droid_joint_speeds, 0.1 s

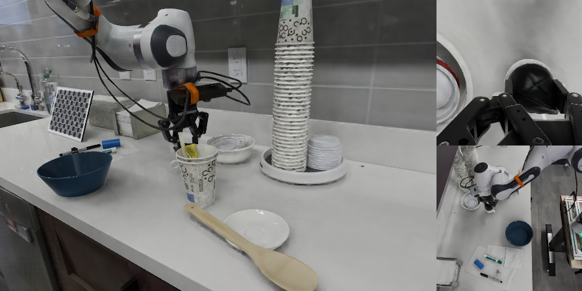R joints -29 36 31 -94 -22 123 -60, 683 -42 68, 1 -1 -100, -94 34 -1, 48. Camera 133 -573 341, 75 58 -33, 59 -80 -6

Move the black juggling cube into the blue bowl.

[0.00, -0.10, 0.02, 0.05, 0.05, -0.13, -0.04, 0.92]
